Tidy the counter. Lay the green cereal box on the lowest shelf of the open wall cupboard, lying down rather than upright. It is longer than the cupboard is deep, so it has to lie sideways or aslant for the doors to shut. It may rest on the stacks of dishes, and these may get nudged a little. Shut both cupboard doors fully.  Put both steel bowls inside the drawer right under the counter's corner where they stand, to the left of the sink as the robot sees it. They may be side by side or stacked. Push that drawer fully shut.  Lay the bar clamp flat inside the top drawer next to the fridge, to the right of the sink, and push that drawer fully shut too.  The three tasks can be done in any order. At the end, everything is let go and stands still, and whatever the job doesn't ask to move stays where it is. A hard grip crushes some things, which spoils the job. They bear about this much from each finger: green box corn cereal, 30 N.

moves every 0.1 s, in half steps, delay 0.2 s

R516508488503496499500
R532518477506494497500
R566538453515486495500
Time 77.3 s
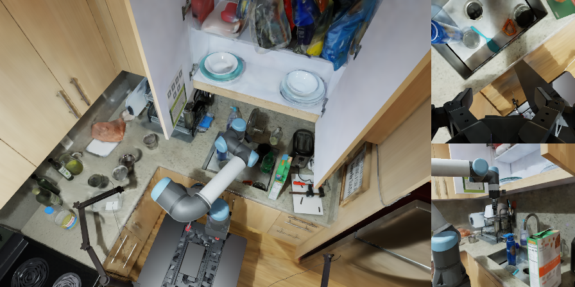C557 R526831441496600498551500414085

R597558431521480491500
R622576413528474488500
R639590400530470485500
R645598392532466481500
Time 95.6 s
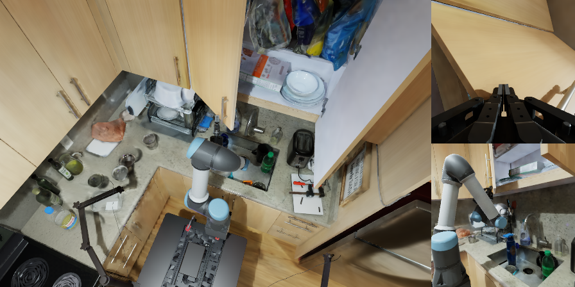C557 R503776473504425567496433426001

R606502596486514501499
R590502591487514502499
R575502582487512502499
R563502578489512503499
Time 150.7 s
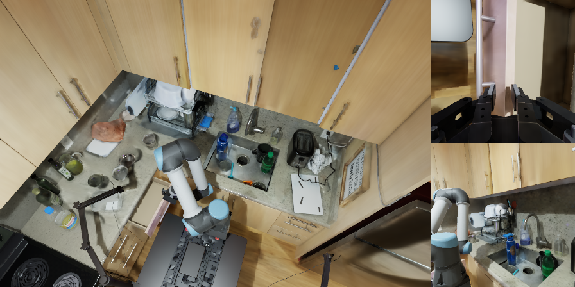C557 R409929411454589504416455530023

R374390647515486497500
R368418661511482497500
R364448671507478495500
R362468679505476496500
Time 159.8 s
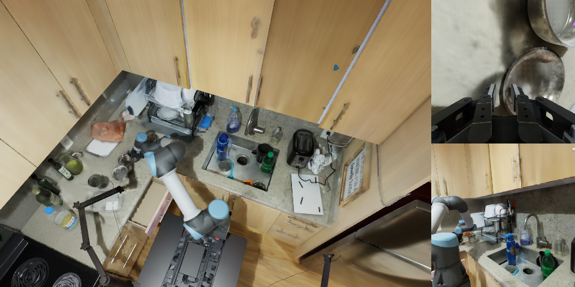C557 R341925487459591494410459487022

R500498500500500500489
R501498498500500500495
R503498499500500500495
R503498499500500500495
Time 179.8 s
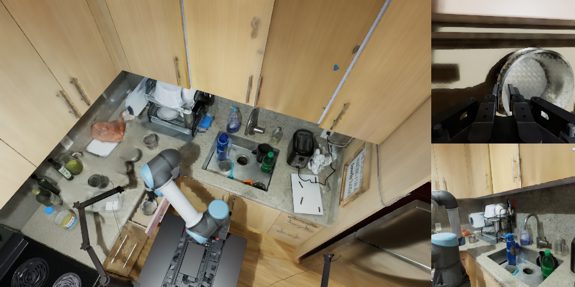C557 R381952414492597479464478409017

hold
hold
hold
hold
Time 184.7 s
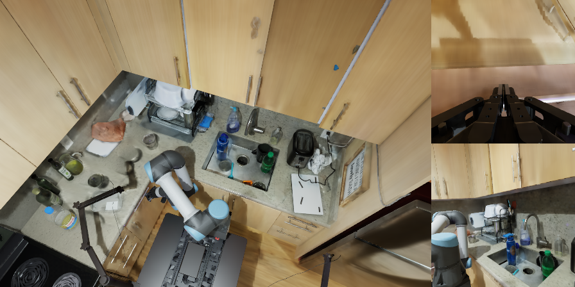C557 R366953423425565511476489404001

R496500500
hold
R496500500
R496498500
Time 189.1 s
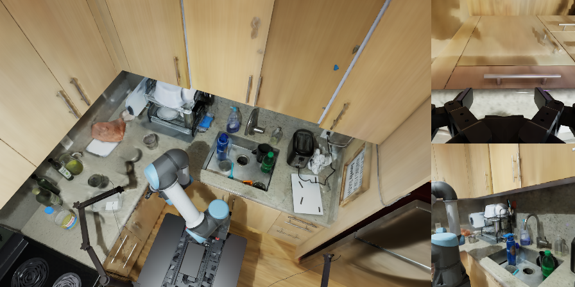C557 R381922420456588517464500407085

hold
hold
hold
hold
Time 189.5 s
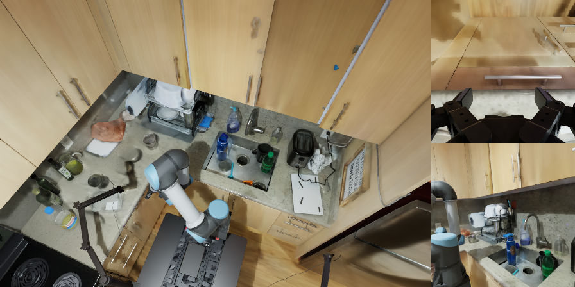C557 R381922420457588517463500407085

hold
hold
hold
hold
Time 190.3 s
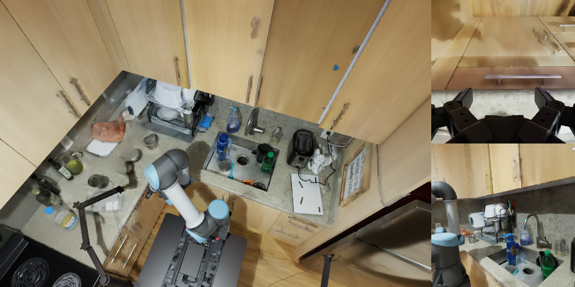C557 R381922420456588517463500407085

hold
hold
hold
hold
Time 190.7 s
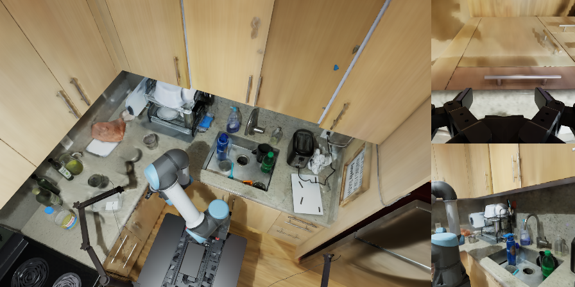C557 R381922420456588517463500407085

done
